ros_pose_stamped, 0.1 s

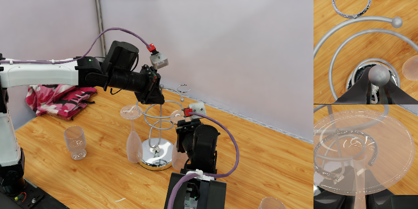R 361 -94 193, 67 74 -4, 74 -67 -1, 9. L 391 -5 260, 71 -54 -44, -61 -79 -1, 6. Camera -237 -397 820, 66 43 -62, 55 -84 0
right_pose: {position: {x: 0.3613, y: -0.0944, z: 0.1934}, orientation: {x: -0.661, y: -0.289, z: -0.633, w: 0.281}}
right_gripper: {position: 0.0092}
left_pose: {position: {x: 0.3906, y: -0.0049, z: 0.2602}, orientation: {x: 0.802, y: -0.277, z: 0.502, w: 0.166}}
left_gripper: {position: 0.0060}

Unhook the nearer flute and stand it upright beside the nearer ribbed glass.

right_pose: {position: {x: 0.3485, y: -0.1063, z: 0.1947}, orientation: {x: -0.653, y: -0.298, z: -0.632, w: 0.292}}
right_gripper: {position: 0.0000}
left_gripper: {position: 0.0000}
